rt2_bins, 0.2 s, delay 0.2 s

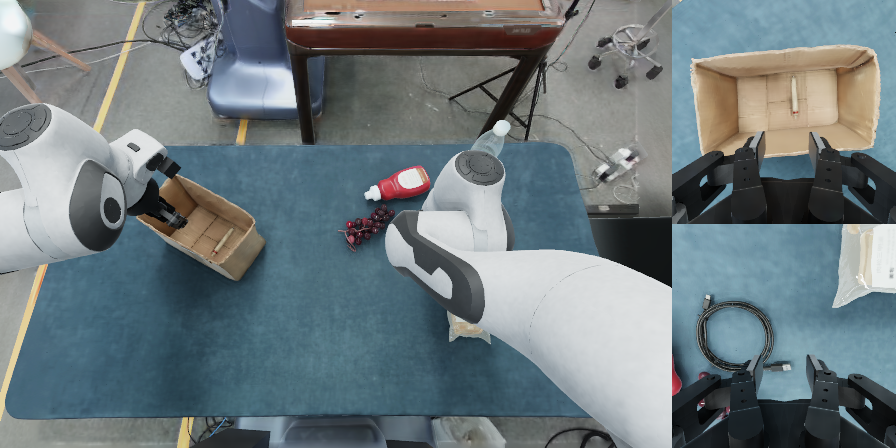R 537 -202 117, 0 1 -100, -100 -5 0, 40. L 522 326 235, 12 -6 -99, -52 -86 -1, 40. Camera 252 -17 883, 39 2 -92, 6 -100 0

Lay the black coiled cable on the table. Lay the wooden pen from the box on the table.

0 128 128 128 128 128 128 135 128 128 128 128 128 128 134
